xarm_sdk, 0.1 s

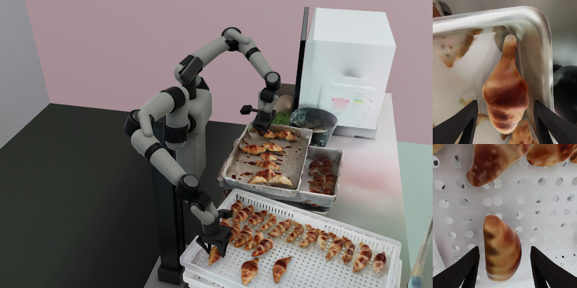R 303 -567 238, 16 -8 -98, 97 -19 17, 49. L 328 131 282, -2 29 -96, 23 93 28, 54. Base. Camera 563 -1493 1318, -22 79 -56, 96 27 0
right.set_servo_cartesian([303.2, -567.2, 238.5, 170.1, 2.7, 78.4])
right.set_gripper_position(467)
left.set_servo_cartesian([327.8, 130.8, 281.7, 163.5, -5.0, 167.9])
left.set_gripper_position(509)
base.move(0.0, 0.0, 0.0)

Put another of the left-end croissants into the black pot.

right.set_servo_cartesian([303.4, -567.5, 234.4, 170.1, 2.7, 78.4])
right.set_gripper_position(476)
left.set_servo_cartesian([327.3, 130.6, 277.2, 163.5, -5.0, 167.9])
left.set_gripper_position(506)
